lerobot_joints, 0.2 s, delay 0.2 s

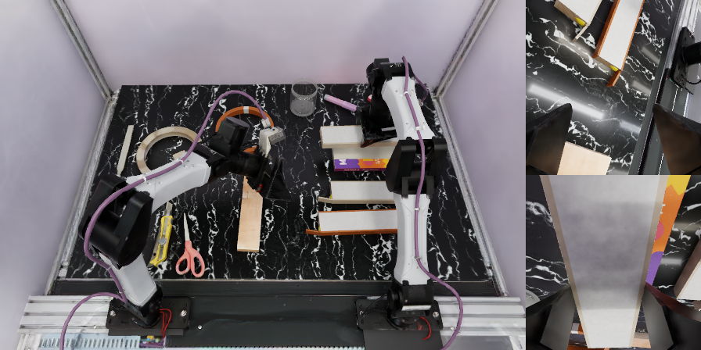R joints 3 144 142 -86 8 89, 490 -271 89, 6 -14 -99, -100 -6 -6, 64. L joints -33 100 67 -12 47 -6, 280 -22 143, 2 -87 -49, -74 -34 58, 86. Camera -174 7 949, 52 2 -85, 1 -100 -2
{"right_j1.pos": 2.6, "right_j2.pos": 143.6, "right_j3.pos": 142.2, "right_j4.pos": -85.9, "right_j5.pos": 8.4, "right_j6.pos": 89.0, "right_grip.pos": 74, "left_j1.pos": -33.2, "left_j2.pos": 100.0, "left_j3.pos": 67.4, "left_j4.pos": -12.3, "left_j5.pos": 46.9, "left_j6.pos": -5.8, "left_grip.pos": 100}

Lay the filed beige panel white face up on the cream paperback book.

{"right_j1.pos": 1.2, "right_j2.pos": 145.6, "right_j3.pos": 134.2, "right_j4.pos": -80.2, "right_j5.pos": 10.2, "right_j6.pos": 90.0, "right_grip.pos": 26, "left_j1.pos": -41.0, "left_j2.pos": 102.5, "left_j3.pos": 72.0, "left_j4.pos": -18.7, "left_j5.pos": 36.2, "left_j6.pos": 8.5, "left_grip.pos": 100}
